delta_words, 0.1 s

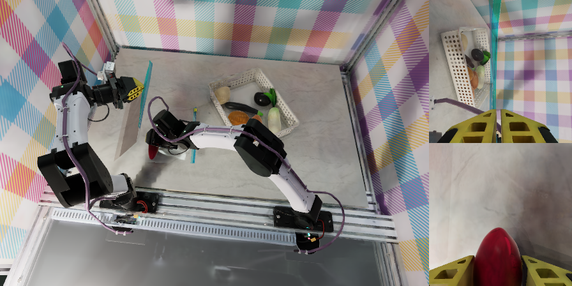R -215 824 443, -66 70 28, 75 65 13, 37. L -222 588 506, 85 23 47, 25 -97 3, 3. Camera 860, 2 88 47, 100 -2 0

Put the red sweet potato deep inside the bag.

R right 5 up 2 tipaway 0 close 37 L right 3 up 4 near 3 tipright 1 close 3
